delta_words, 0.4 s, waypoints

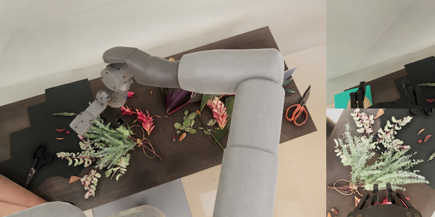R -172 857 184, -27 91 -31, -77 0 64, 16. L -560 768 210, -5 56 83, 100 3 4, 72. Camera 1018, 0 96 27, 100 0 0

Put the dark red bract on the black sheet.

R right 137 down 54 near 10 tipaway 3 ccw 28 tipright 1 close 1
